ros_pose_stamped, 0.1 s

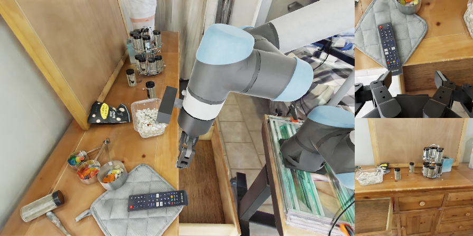R 443 250 165, 21 5 -98, 11 -99 -3, 72. Camera 391 513 539, 17 -71 -69, -97 -24 0
pose: {position: {x: 0.4433, y: 0.2500, z: 0.1653}, orientation: {x: -0.993, y: -0.051, z: -0.108, w: 0.021}}
gripper: {position: 0.0721}

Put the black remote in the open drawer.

pose: {position: {x: 0.4678, y: 0.3210, z: 0.1164}, orientation: {x: -0.978, y: -0.167, z: -0.127, w: 0.024}}
gripper: {position: 0.0720}
